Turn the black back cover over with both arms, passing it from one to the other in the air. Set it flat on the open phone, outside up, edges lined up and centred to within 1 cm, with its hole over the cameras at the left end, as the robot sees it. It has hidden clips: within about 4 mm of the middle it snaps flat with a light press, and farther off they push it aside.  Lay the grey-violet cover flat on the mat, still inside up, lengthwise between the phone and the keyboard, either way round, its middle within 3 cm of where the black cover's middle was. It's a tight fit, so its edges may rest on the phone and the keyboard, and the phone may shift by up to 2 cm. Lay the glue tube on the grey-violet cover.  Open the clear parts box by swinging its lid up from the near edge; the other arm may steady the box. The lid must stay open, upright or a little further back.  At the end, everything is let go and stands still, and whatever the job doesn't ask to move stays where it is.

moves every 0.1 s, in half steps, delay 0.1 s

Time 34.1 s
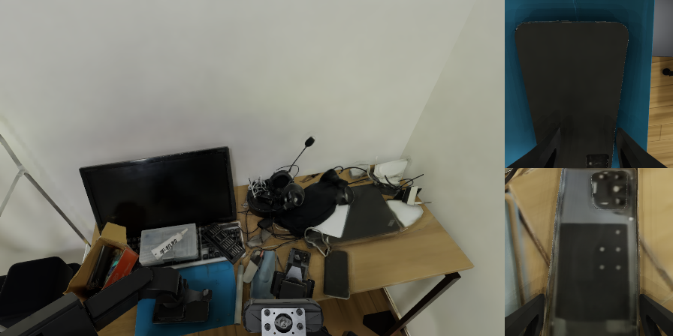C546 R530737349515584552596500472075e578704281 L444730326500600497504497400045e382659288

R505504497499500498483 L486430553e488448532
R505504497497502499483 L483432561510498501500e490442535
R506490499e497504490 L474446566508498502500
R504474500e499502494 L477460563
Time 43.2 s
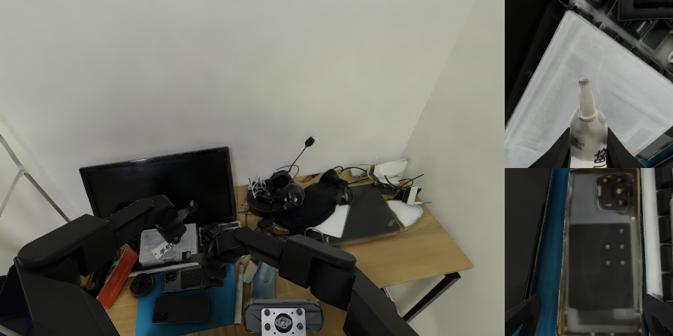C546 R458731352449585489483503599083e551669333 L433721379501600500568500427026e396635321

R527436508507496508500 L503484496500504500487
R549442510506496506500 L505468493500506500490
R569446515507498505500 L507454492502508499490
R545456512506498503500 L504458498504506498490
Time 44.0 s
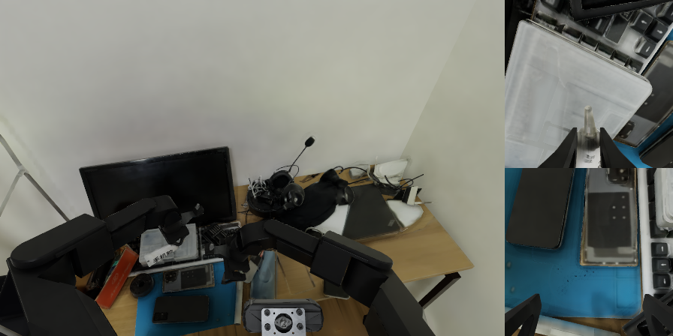C546 R476719352448584489482502598083e572668332 L438717373501600499557499418014e394633320

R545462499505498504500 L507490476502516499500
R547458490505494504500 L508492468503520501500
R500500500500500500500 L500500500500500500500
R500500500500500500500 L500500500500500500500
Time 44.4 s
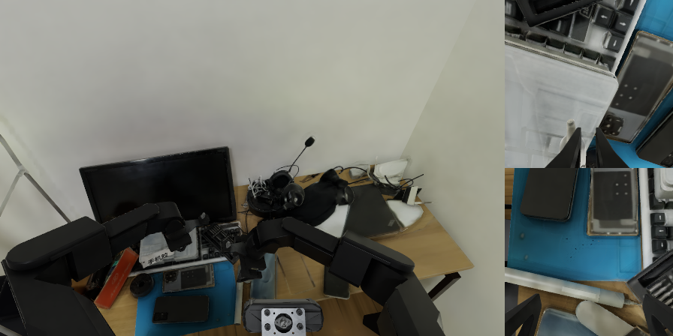C546 R487716352448585490483502599083e582667330 L441717368501600499547499412011e393633319

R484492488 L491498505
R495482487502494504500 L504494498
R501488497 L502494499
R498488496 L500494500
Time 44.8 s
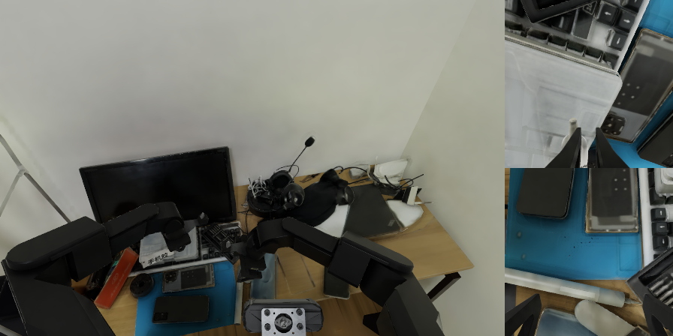C546 R486717352448585489483503599083e581667330 L440717369500600499548499412011e393633319

R498488496 L500494500
R527478495 L500482500
R555470493 L500474500
R569472497 L500468504
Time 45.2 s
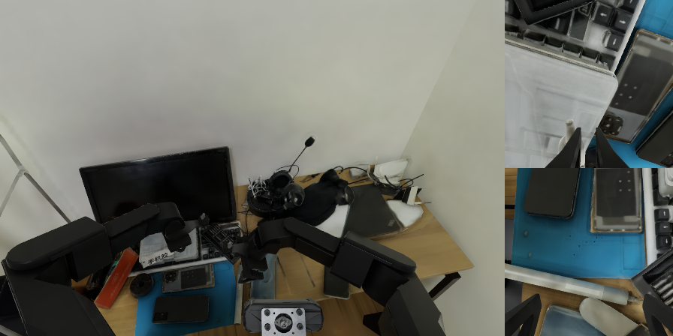C546 R489716351448585488482503598083e584667329 L441717368500600499547499412011e393633318

R565468499 L482474505504502498540
R560464493 L462486502504504498540
R561466494 L448494501503502501529
R560468497 L450496504503500501509
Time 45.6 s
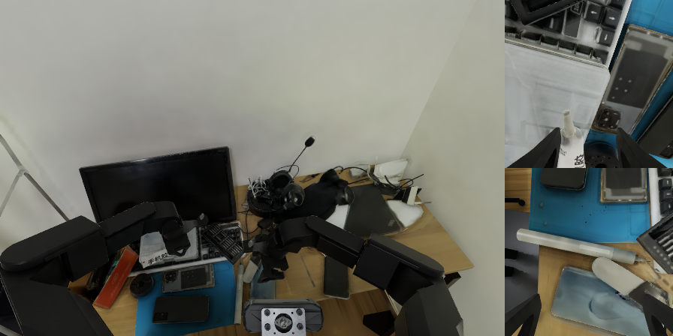C546 R502712349448585488483504598083e596664326 L440715367502600499542498409048e391631317

R550470496 L457500505503500501500
R542470498 L460500506
R534474500 L463500504
R524478503 L468500504501498502500
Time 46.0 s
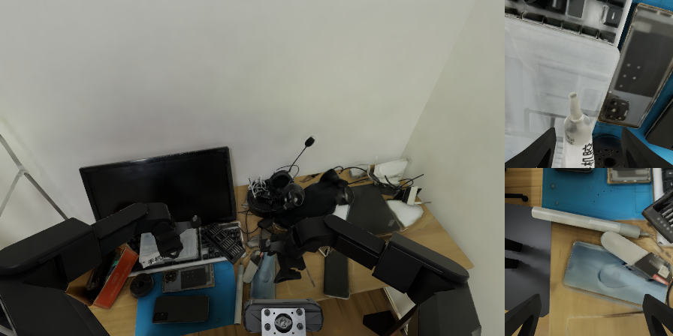C546 R513709348448585488483504598083e605660322 L435715367502600500540499408053e389630315

R511482503 L474508503
R500484504 L480512504
R496486505 L483514502
R496488505 L487512500
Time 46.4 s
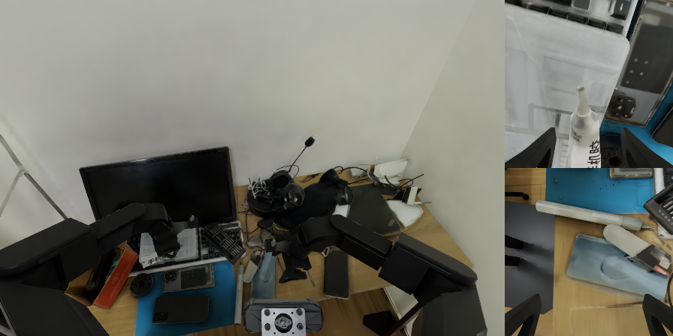C546 R515708347448585488483504598083e608659321 L433716368502600501540500408053e389630315

R496488505 L489516497
R497486506 L489518497
R497490504 L489522497
R498492505 L492520498
